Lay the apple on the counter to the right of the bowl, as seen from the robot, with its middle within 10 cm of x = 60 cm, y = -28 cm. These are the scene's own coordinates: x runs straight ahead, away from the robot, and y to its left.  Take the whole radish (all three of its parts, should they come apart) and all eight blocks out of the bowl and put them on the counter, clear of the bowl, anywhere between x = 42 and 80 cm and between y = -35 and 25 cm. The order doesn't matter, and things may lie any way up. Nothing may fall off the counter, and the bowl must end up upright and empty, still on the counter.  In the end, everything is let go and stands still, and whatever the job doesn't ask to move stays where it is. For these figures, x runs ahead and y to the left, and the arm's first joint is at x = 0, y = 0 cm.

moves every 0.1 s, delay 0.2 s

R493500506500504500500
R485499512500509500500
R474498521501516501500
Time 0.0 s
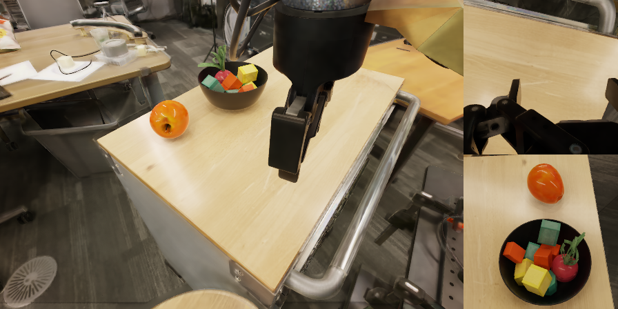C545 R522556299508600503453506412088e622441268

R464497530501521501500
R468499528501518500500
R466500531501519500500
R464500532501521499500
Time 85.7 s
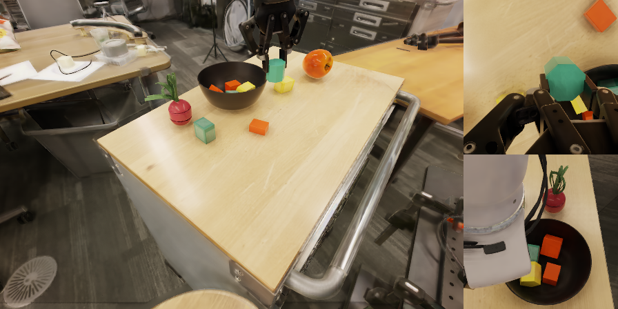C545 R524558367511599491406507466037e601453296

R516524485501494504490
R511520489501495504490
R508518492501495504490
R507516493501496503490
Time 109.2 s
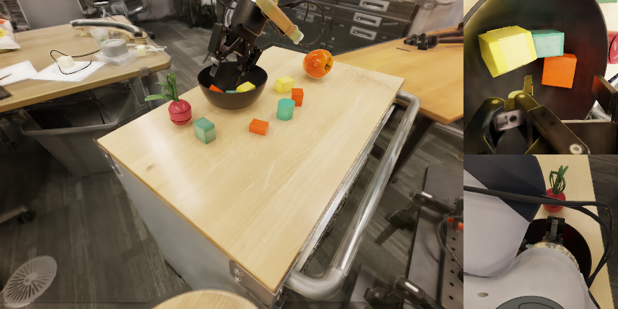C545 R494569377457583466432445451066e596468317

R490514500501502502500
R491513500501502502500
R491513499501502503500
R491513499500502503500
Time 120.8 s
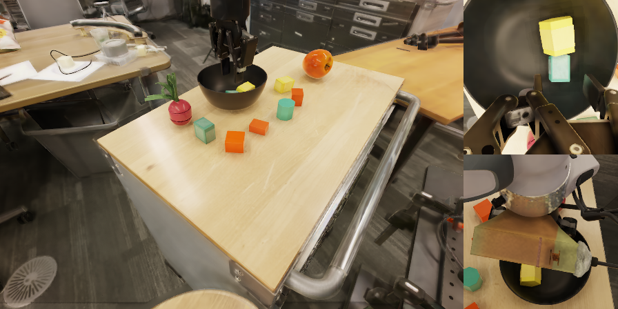C545 R500563372500600499560499420049e593462306

R502499499
R502499499
R502499499
R502499499
R502499499
R502499499
R502499499
R502499499
R502499499
R502500499
R502500499
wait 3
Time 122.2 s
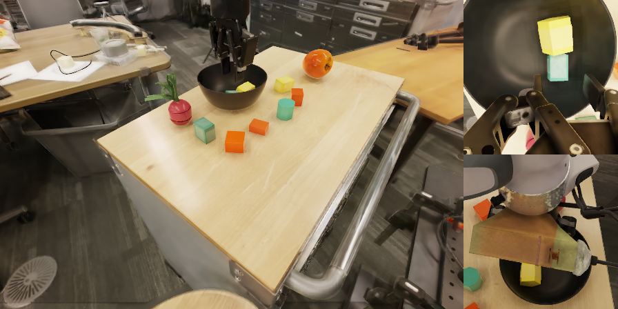C545 R500563371501600499560499420049e594462306

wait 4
R498503501
R497506501501499501500
R497508502
R495510503
R494511504
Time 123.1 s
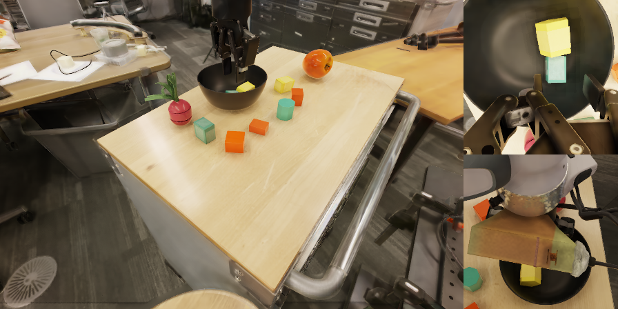C545 R501563371501600499560499420049e594461306

R494511505
R493513505
R493514505
R493514505
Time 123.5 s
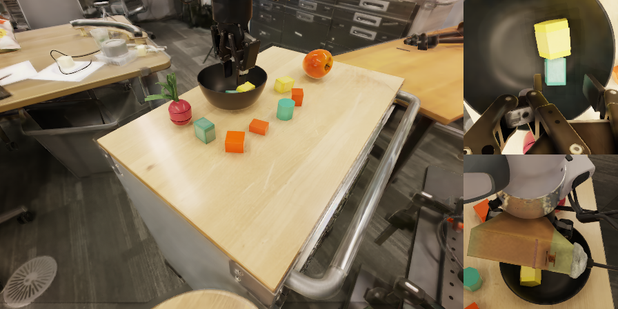C545 R501565371501600499560499420049e594462306

R493515505
R493515504
R492515504
R492515504
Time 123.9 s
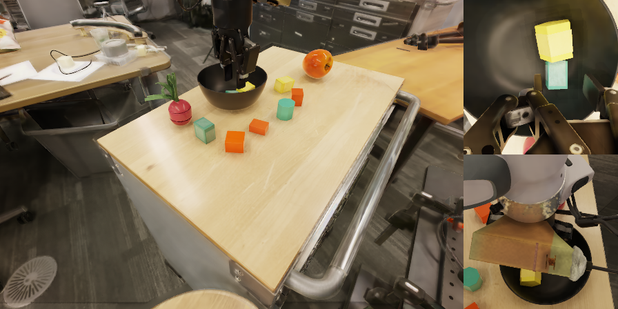C545 R501567371501600499560499420049e593462306

R492515504
R493514505
R494514504
R495515503
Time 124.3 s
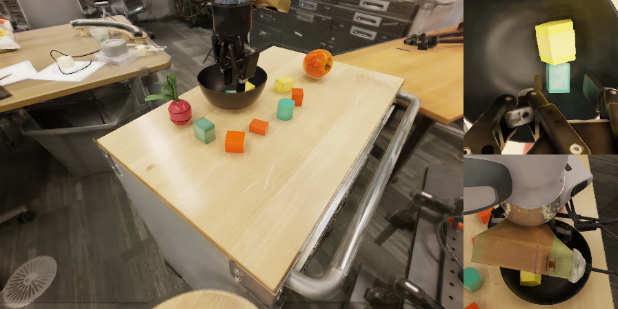C545 R501570371501600499560499420049e593463307

R495514503
R496514502
R496514502
R496513502
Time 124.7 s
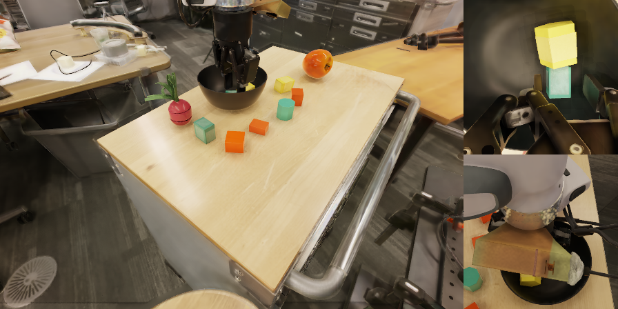C545 R501572371501600499560499420049e592463307

R495511503
R494509503
R494507504
R494506504
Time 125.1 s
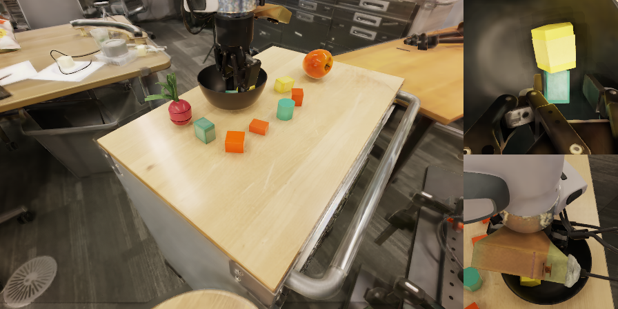C545 R502574370501600499560499420049e592463307

R494506504
R494506504
R494506503
R495504503
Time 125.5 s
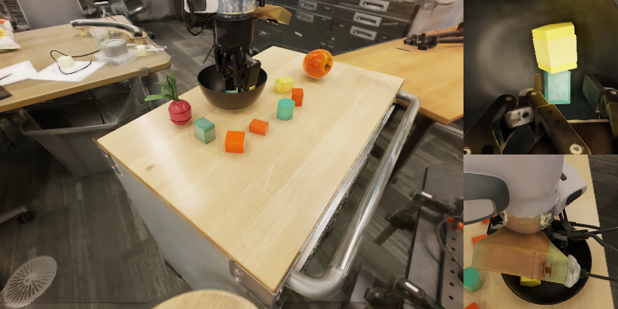C545 R502575370501600500560499420049e592464308

R496502502501500501460
R497500502501500501460
R498498501501500500460
R499498501500500500465
